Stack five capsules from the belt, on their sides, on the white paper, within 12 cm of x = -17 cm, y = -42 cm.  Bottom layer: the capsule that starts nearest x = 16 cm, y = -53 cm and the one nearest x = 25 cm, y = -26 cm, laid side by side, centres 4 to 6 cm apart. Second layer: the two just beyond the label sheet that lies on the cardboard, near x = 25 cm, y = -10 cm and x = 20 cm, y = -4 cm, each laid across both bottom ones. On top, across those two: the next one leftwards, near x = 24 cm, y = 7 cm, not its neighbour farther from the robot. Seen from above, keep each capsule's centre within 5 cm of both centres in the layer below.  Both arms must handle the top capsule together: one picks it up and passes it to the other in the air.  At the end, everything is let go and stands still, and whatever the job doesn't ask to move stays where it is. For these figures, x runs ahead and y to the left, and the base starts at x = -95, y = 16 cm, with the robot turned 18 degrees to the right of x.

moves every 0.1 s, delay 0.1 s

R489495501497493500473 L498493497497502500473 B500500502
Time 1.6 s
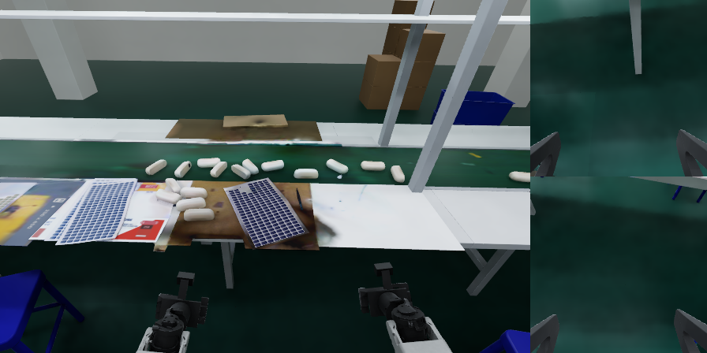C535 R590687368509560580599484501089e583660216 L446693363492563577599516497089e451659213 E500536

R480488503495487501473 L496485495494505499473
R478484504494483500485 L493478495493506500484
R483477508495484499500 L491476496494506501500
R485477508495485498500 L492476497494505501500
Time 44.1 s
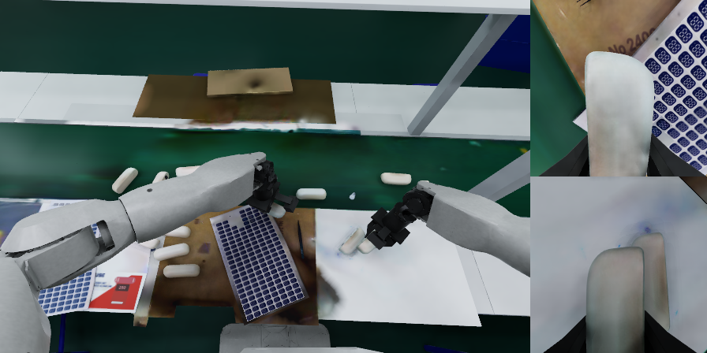C560 R580704308473594477435500576038e650602242 L499700335510599495457500410038e409617275 E500560

R499509490500494500490 L503495494
R498508496 L503495496500498500490
R500510498 L503495496
R501511498 L504495495500498500490
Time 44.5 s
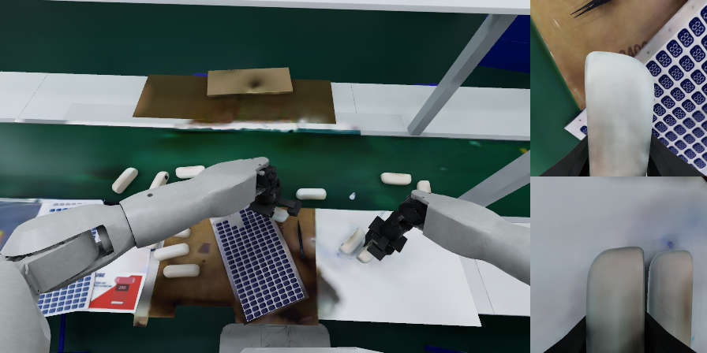C560 R579709304475594475429500570038e649604242 L501700331510599495460500408038e409618274 E500560

R500509497 L502496495
R499507497 L502497496499498500490
R499507498 L502496497
R500507498 L502496497
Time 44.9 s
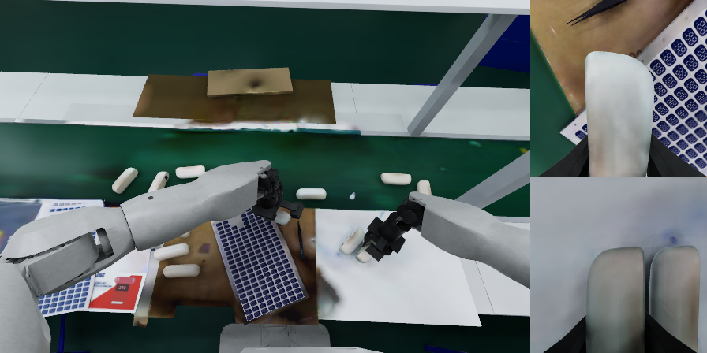C560 R579712304475594475429500571038e648605242 L501700329510599495462499408038e409618273 E500560

R500507497 L503495497500499500490
R500504497e497504496 L502495499
R499502498e498503496 L501496500e501502497
R499501497 L500496501e500501497
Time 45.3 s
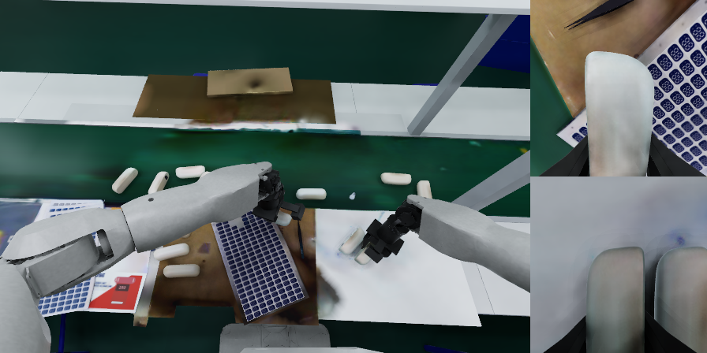C560 R579714303475594475429500571038e647606241 L502700328510599495463499407038e409619272 E500560

L500497500
L499496500
L500496500
L500496500
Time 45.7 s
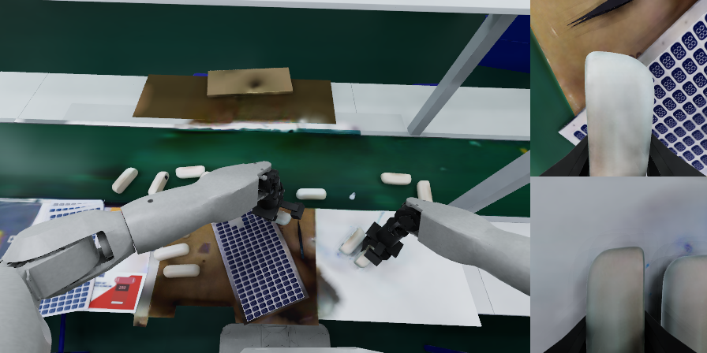C560 R579715301475593474429500570038e647607241 L502700329510599495463499407038e409619272 E500560

L500497500
L500498500
hold
L500498500
L499498501
hold
R499503503500502500490
R498507506500503500490
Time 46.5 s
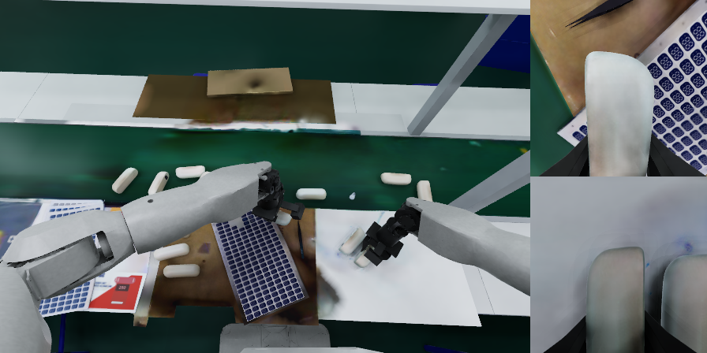C560 R579716302475593474429501571038e647608241 L502700328510599495463499407038e409619272 E500560

R498508505
R497506502
R498503500500501500514
R500501500500500500507
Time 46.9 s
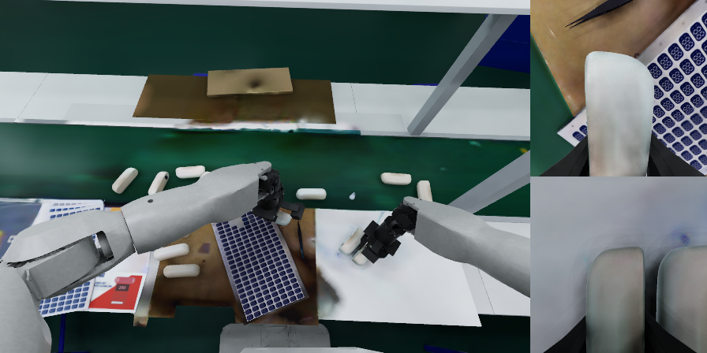C560 R579718304475593475430500572039e645609242 L502700328510599495463499407038e409619272 E500560

R500499500500500500505
hold
hold
hold
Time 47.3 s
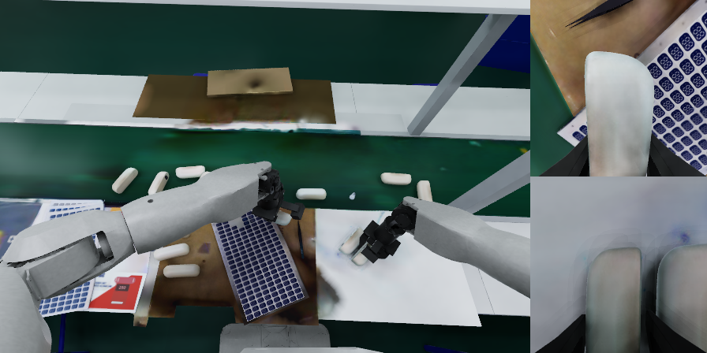C560 R579718304475593475430501572045e645609242 L502700328510599495463499407038e409619272 E500560

R500493499
R500486500
R500477499
R501469500
R505464502 L514498497500501500490
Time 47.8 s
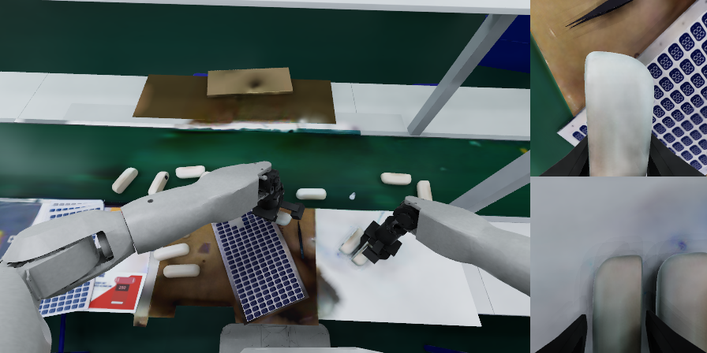C560 R578714302475593474430501572045e647607241 L502700328510599495463499407038e410620272 E500560

R509463502502499499500 L527498495500503500490
R518467499503497497500 L538497492500505499490
R526472497504496495500 L542496492500506499490
R533480496506495494500 L539496494500506499490
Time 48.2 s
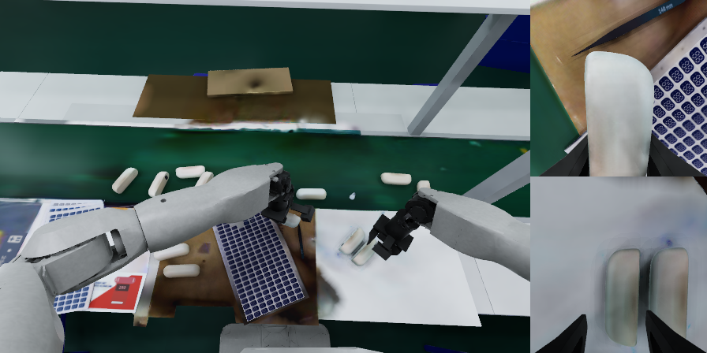C560 R582702303477594476429500570045e652600239 L511700326511599494460499409038e415621274 E500560

R536485495507495493500 L536497497501506500490
R537489494507494493500 L536496496501506500490
R536491493507493493500 L537496496501506500490
R535491493508493494500 L538495494500507499490
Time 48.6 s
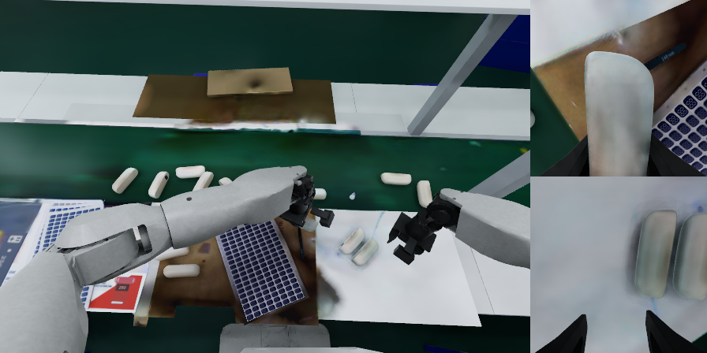C560 R598696304489599487423500563045e659589233 L526699324510599493452499412038e427623278 E500560

R535492492508493494500 L537496494500507500490
R537493490508493493500 L537496495501507500490
R537493490508493493500 L537496496501508500490
R536492490508493494500 L538496495500508499490
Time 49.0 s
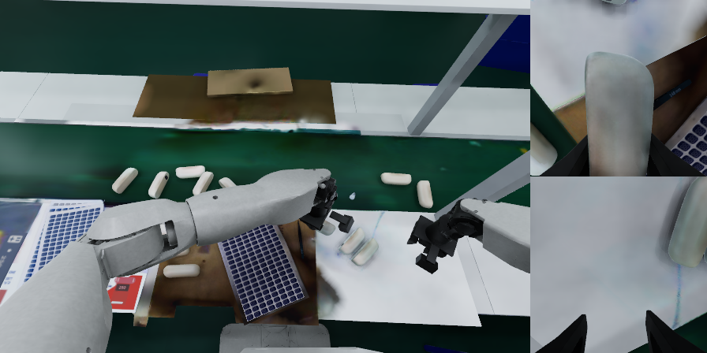C560 R609694302497600498417499556045e664582227 L538699322509599492446499416038e436623281 E500560

R536492491508493494500 L537496495500507500490
R537492491508493494500 L537496495501507500490
R536492491508494495500 L538496494501507500490
R536492490507494495500 L538495494501507499490e534500500
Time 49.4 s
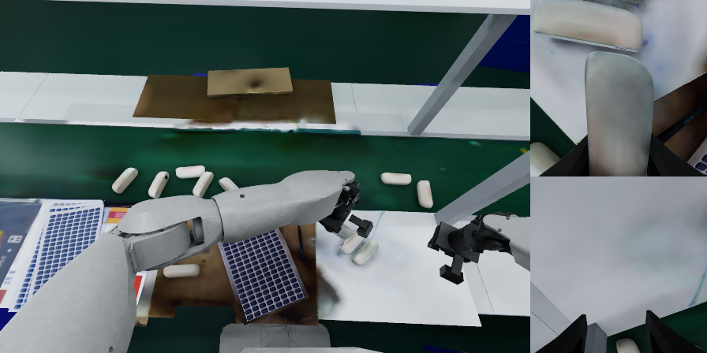C560 R624691300505599512411499546045e668571220 L553699319509599491437499422038e450623283 E500560

R537492490507495495500 L537495494500506499490
R536492491507495496500 L537498492500506500490
R536492491506496497500 L536500492500505500490
R524495493503498498500 L525498494500504500490
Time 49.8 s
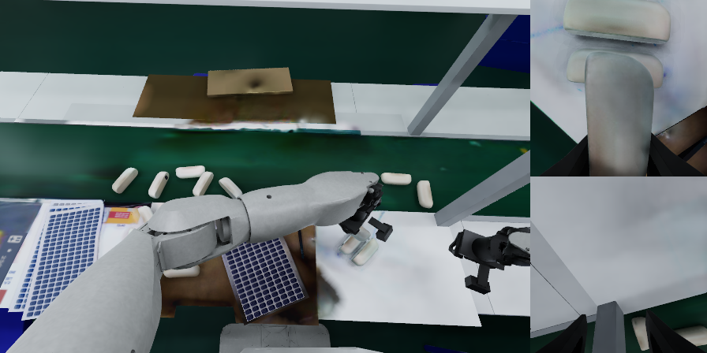C560 R636689298508597521408499539045e670563215 L564699318508599491432499427038e460623284 E500560

R511497496 L522502494500503500490
R501498499 L519506496500502500490
R498499500 L518507498500502500490
L514503496
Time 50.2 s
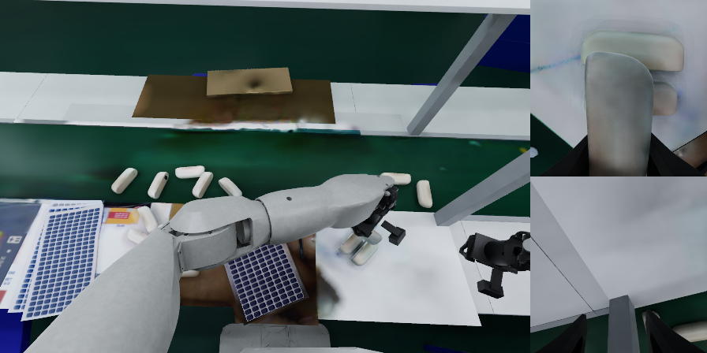C560 R641688297509597523408500538045e670560213 L573701317508599490430498429038e470623283 E500560

L511505495
L507508497
L504510498
L504508497
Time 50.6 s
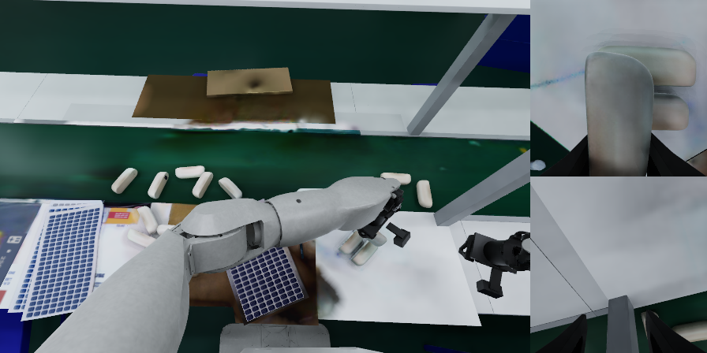C560 R640688297509597523408499538045e670560213 L576703316508599490429499430038e473623282 E500560

L505506498
L506505498
L506505498
L504505497
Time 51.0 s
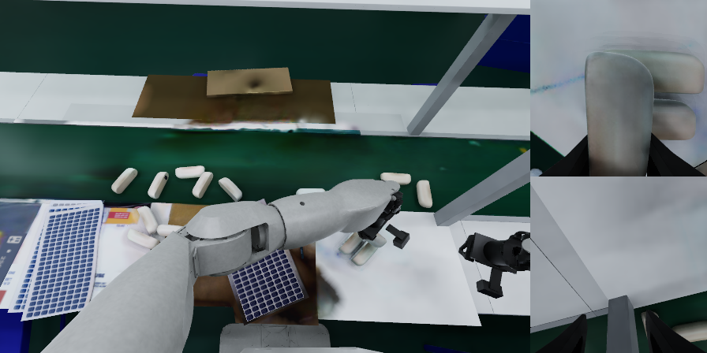C560 R640688297509597523408499538045e670560213 L577705316508599490429499430038e476624281 E500560

L503502498
L502500498
hold
hold
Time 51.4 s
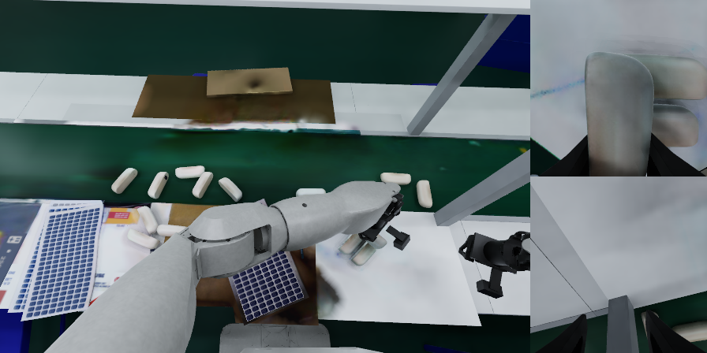C560 R640688297509597523408499538045e670560213 L578706315508599490429499430038e477624280 E500560

hold
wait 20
L498505498
L497512495500501500490
L496513495
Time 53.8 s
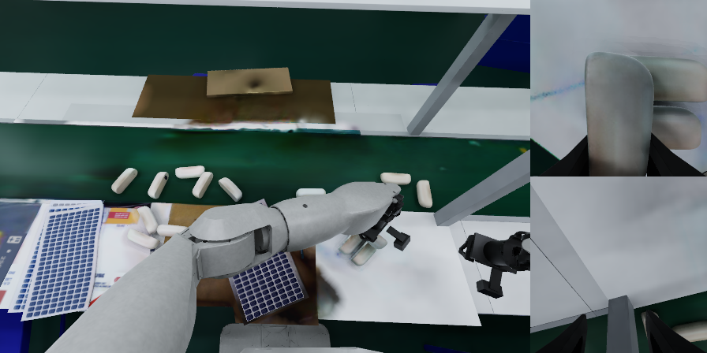C560 R640688297509597523408499538045e670560213 L578708315508599491428500430038e477624280 E500560

L498509496
L500502499500500500514
L501500500500500500513
L499500499500500500510
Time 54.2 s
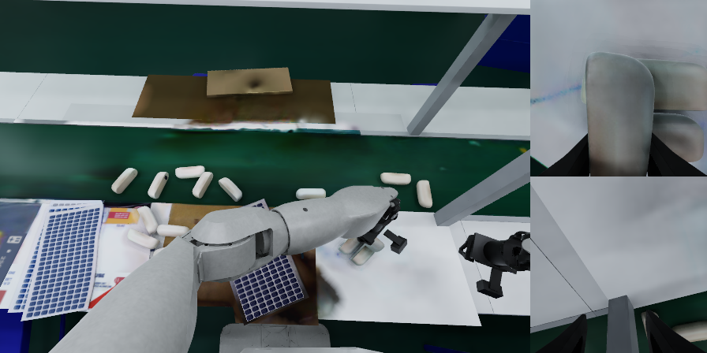C560 R640688297509597523408499538045e670560213 L577711314508599490428499431044e477625279 E500560

L499500499
L499499499
hold
L499493500
L500487500
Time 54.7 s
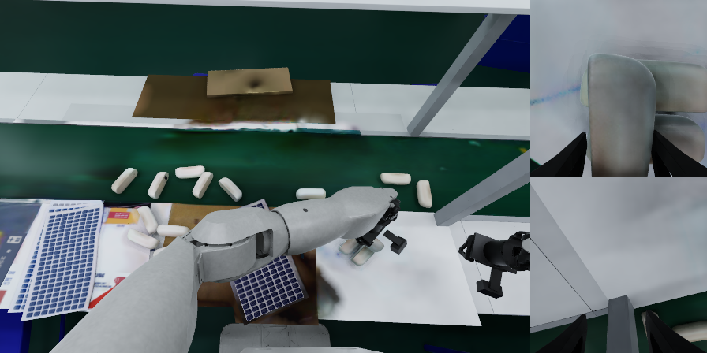C560 R640688297509597523408499538045e670560213 L577711314508599490428499431049e477625279 E500560

L500476501
L499470502
L491466508
L485465513
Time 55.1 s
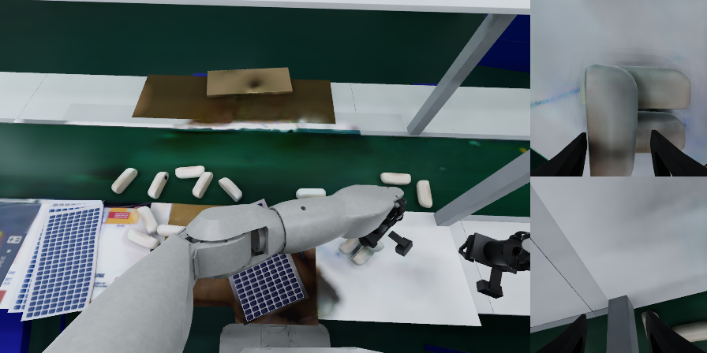C560 R640688297509597523408499538045e670560213 L578704312508599490427499432049e474624281 E500560

L474475517
L466485520
L461495519500499501513
L459499518500499501513
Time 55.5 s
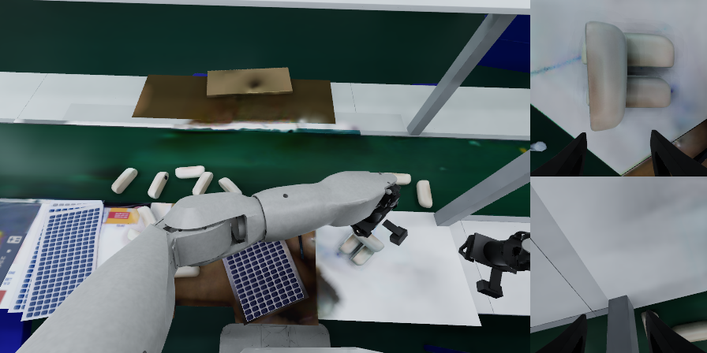C560 R640688297509597523408499538045e670560213 L569696317508599491427500432051e465622285 E500560

L461500517500500500508
L463498517
L464498519
L464498520
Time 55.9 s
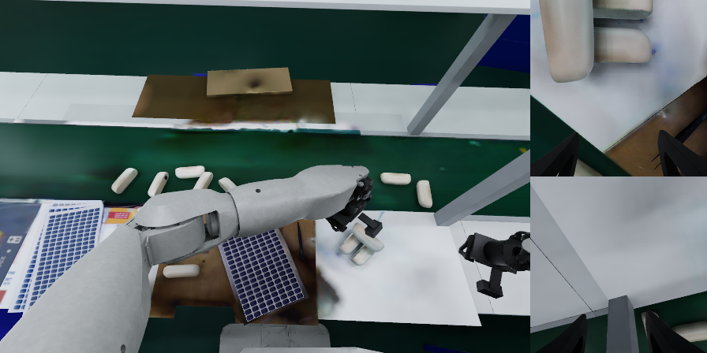C560 R640688297509597523408499538045e670560213 L554697322507599490427499432060e453621286 E500560

L464498519
L463498518
L464498518
L464498518
